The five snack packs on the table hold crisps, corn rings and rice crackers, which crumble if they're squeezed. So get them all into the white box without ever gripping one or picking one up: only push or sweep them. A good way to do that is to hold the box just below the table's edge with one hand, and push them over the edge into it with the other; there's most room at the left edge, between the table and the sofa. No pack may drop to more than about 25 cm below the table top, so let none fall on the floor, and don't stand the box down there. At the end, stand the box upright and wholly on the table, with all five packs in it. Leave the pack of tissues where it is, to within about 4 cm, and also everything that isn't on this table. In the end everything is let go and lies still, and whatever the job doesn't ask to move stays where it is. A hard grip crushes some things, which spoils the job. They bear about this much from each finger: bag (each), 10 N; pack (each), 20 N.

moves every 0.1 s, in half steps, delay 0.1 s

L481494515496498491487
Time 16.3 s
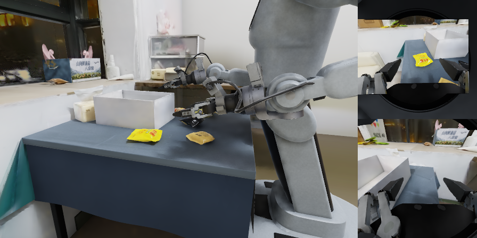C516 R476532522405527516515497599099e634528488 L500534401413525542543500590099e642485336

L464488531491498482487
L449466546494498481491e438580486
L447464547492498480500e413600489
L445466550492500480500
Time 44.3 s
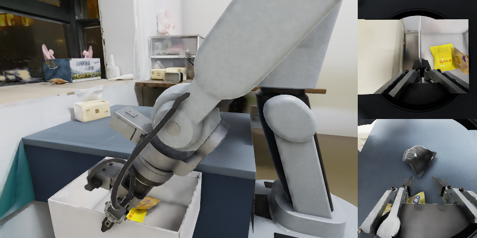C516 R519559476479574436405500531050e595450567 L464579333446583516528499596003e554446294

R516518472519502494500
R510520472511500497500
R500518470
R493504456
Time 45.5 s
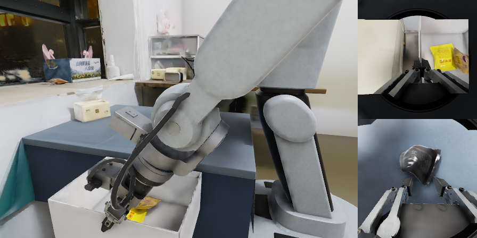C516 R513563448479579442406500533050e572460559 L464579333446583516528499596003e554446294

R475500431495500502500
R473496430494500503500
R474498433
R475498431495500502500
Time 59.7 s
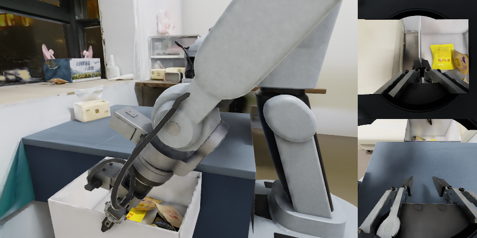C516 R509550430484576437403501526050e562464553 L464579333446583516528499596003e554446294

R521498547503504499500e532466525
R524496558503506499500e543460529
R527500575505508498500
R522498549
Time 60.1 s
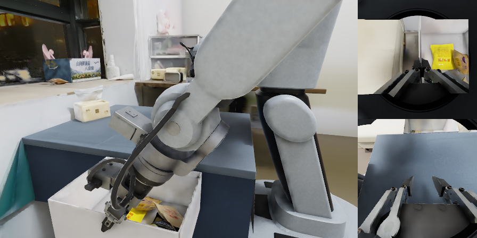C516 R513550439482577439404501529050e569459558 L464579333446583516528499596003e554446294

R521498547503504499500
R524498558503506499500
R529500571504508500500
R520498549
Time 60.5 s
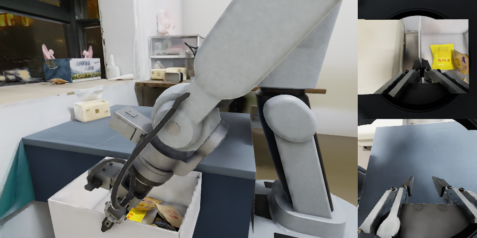C516 R518551453480579442406501533050e581455563 L464579333446583516528499596003e554446294

R521496547501504498500
R522496557503504499500
R526500572504508500500
R519498546
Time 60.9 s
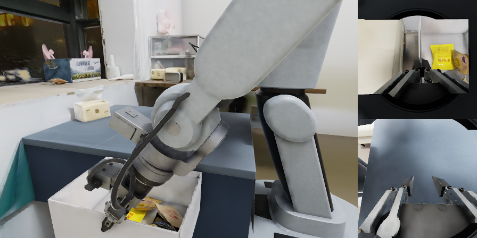C516 R523551464479581445407501536050e594451566 L464579333446583516528499596003e554446294

R520498549501504498500
R522496558503504499500
R525500574504508500500
R518498548502506501500
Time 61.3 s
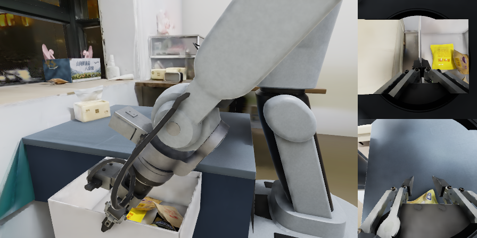C516 R527551475478582447408501539050e606449567 L464579333446583516528499596003e554446294

R518498548503506499500
R522498557503506499500
R526500572503508499500
R516500551
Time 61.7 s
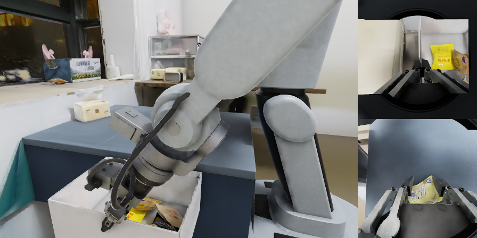C516 R532551486476583449410500543050e618447567 L464579333446583516528499596003e554446294

R515500550503506499500
R520498558504506500500
R523500573504508500500
R522500570503508499500
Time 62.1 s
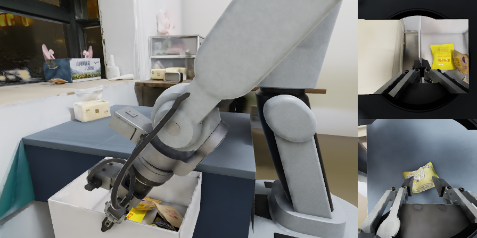C516 R537551497475584451411500546050e629446565 L464579333446583516528499596003e554446294

R510500546
R508506538
R508512536
R512518542502504501500
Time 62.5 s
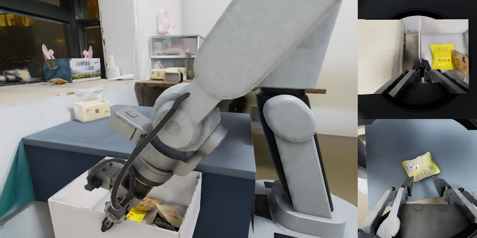C516 R539552506474584452412500548050e636445563 L464579333446583516528499596003e554446294

R510514528
R508514520
R505514516
R508514515
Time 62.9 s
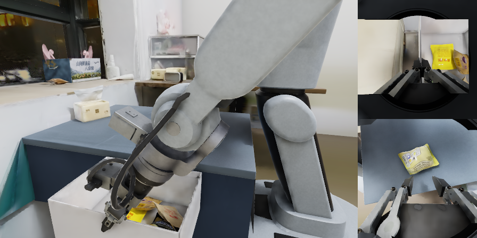C516 R541554511473584453413500549050e638445562 L464579333446583516528499596003e554446294

R504512513
R504512513
R504512513
R504512513
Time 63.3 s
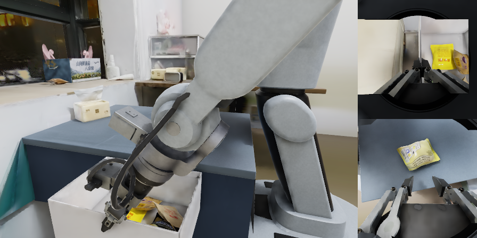C516 R542557513473584453413500549050e638445562 L464579333446583516528499596003e554446294

R502508510
R500504504
hold
hold
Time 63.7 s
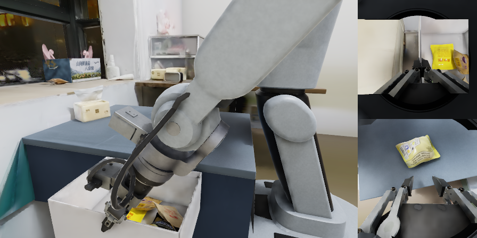C516 R543558515473584453413500549050e638445562 L464579333446583516528499596003e554446294

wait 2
R509512482502504501500
R517522464500506500500
R518526460
R507526474
R491514473
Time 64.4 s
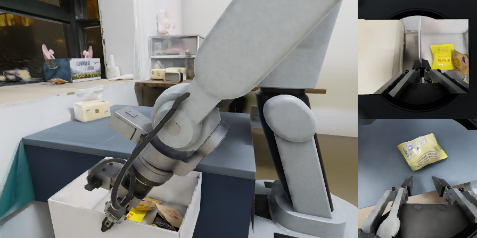C516 R544562510472584454414499552050e636445563 L464579333446583516528499596003e554446294

R483506467
R472498450
R469498439
R465496432496500503500
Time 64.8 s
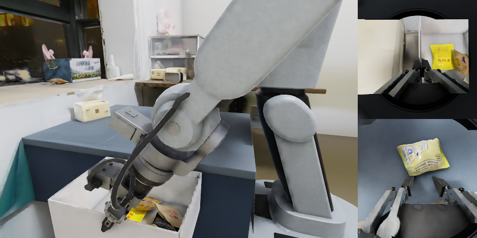C516 R540564502472585455415499552050e628446565 L464579333446583516528499596003e554446294

R465498432
R467500433495498502500
R465498432495498502500
R462498438
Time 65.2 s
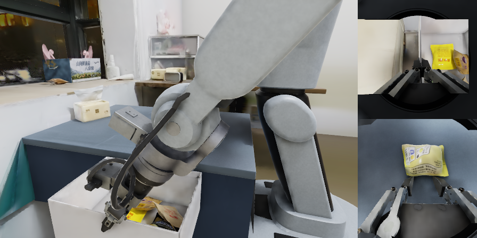C516 R533564489470583453415499552050e616449567 L464579333446583516528499596003e554446294

R463496436496500503500e445530501
R464496434495498502500e449534498
R463496436495500502500
R458496438
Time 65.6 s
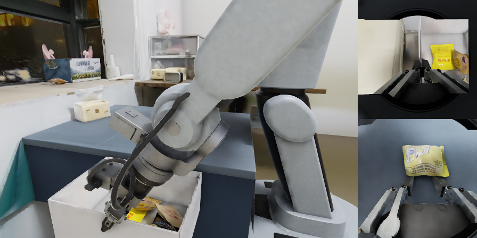C516 R526564477470581450415500552050e604454567 L464579333446583516528499596003e554446294

R460498439496500503500
R461498437
R461500441496500503500
R460498439
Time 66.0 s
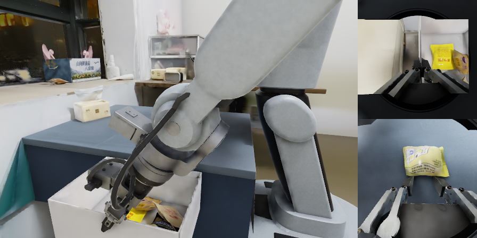C516 R518564464468580449415500552050e591459565 L464579333446583516528499596003e554446294

R461498441496500503500
R460496439
R459498440496500503500
R458498438
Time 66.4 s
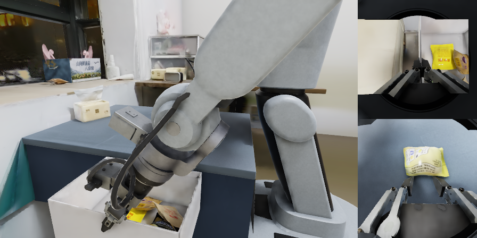C516 R510563452467578447415500552050e579465561 L464579333446583516528499596003e554446294

R459500440496500503500
R460498439496500503500
R459498440496502503500
R460498439496500503500
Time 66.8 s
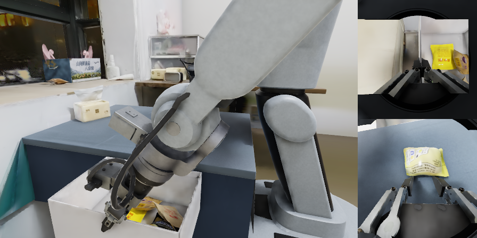C516 R503563439466576445414499552050e568471554 L464579333446583516528499596003e554446294

R459500440495500502500
R458500442
R456498441496502503500e446510456
R457496439e445506454
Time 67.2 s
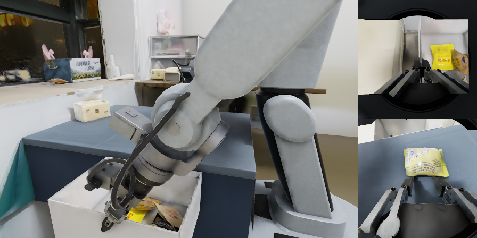C516 R495563426465574443414500552050e559476546 L464579333446583516528499596003e554446294

R458500442498500504500
R458500442
R459498440496502503500
R457498439495502502500
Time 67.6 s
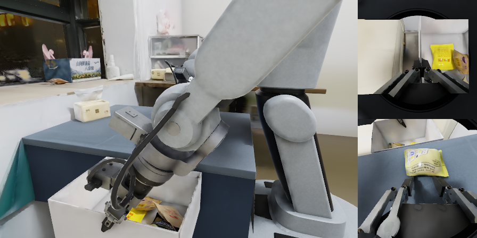C516 R489563415464573442414499552050e550478538 L464579333446583516528499596003e554446294

R458500442e459504449
R456498441497500501500e456500446
R455498443
R457502444
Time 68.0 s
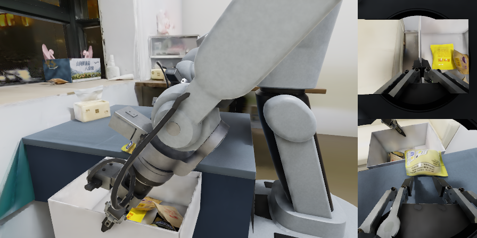C516 R480563401463571440414500552050e541480526 L464579333446583516528499596003e554446294

R457498439
R459498440
R460498443
R472500467
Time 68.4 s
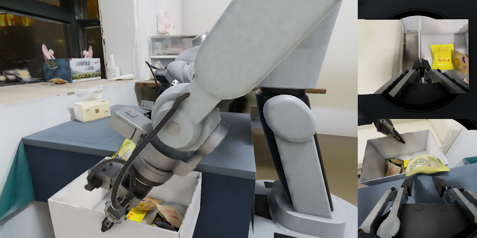C516 R473563389463571439414500551050e535481515 L464579333446583516528499596003e554446294

R488474492
R498450508
R501430512
R505430516e493452530
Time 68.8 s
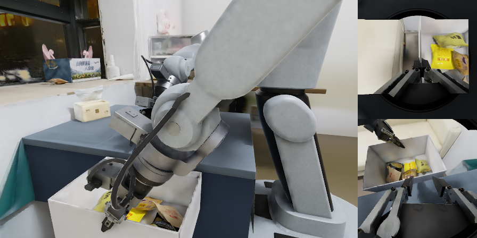C516 R471559387464571440414500552050e533480512 L464579333446583516528499596003e554446294

R505458512e494464520
R500482504
hold
hold
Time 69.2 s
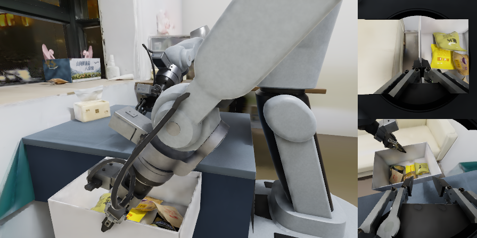C516 R472550388463571440414500552050e533475516 L464579333446583516528499596003e554446294

hold
R505496530 L497474501
R511492557 L496448500
R512490574499502502500 L488426501
R517488567 L489426503
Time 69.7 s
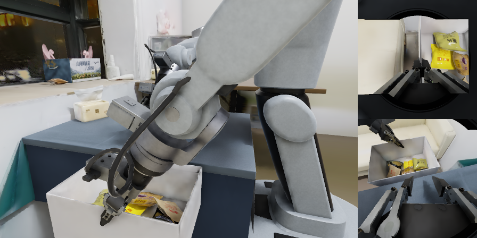C516 R473550396463571440415500552050e535473522 L463573332447583516528500596003e557443293

R521488565e526462558 L491428504
R517488567e525456556 L491426504
R515488571499500502500 L491426504
R518490570 L491426504
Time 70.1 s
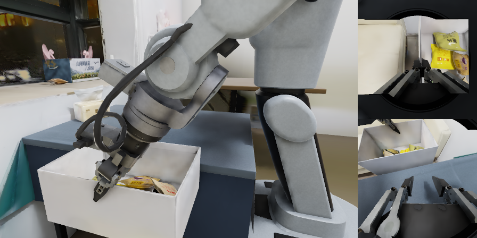C516 R476547410462570439415500553050e541467534 L462559332447583516528499596003e564437293

R519490568 L491428504
R517488567 L490426502
R516488569497500501500 L491426509e521468504
R516488569 L492428512e517468506
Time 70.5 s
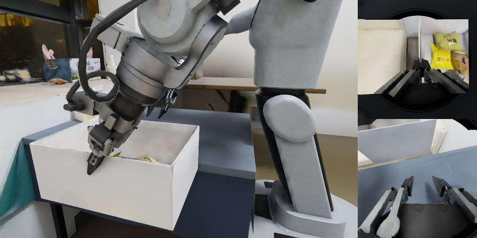C516 R479546424462569439415500553050e550462544 L461545332447583516528499596003e570432293

R515490571 L501452537
R514490568 L509474556
R514490568499500502500 L513490574
R514490568 L511496578
